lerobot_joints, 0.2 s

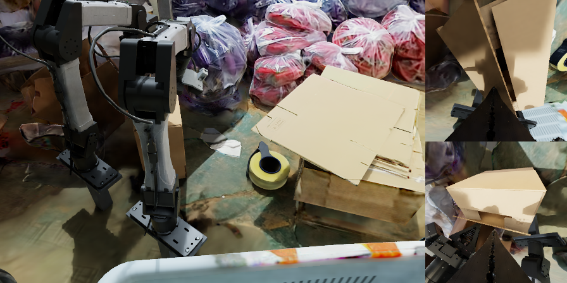R joints 32 97 81 -58 -22 81, 277 88 348, 2 46 -89, -72 -61 -33, 0. L joints 10 96 75 -71 4 -19, 286 198 303, -4 -7 -100, 47 -88 4, 0. Camera -252 -512 929, 55 44 -71, 62 -79 0
{"right_j1.pos": 31.5, "right_j2.pos": 96.6, "right_j3.pos": 80.8, "right_j4.pos": -58.1, "right_j5.pos": -22.1, "right_j6.pos": 80.9, "right_grip.pos": 0, "left_j1.pos": 9.6, "left_j2.pos": 96.4, "left_j3.pos": 75.3, "left_j4.pos": -71.4, "left_j5.pos": 3.6, "left_j6.pos": -19.1, "left_grip.pos": 0}

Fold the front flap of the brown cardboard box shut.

{"right_j1.pos": 25.8, "right_j2.pos": 88.2, "right_j3.pos": 71.0, "right_j4.pos": -49.6, "right_j5.pos": -31.8, "right_j6.pos": 88.5, "right_grip.pos": 0, "left_j1.pos": 7.5, "left_j2.pos": 102.2, "left_j3.pos": 72.4, "left_j4.pos": -65.2, "left_j5.pos": 2.1, "left_j6.pos": -24.9, "left_grip.pos": 0}
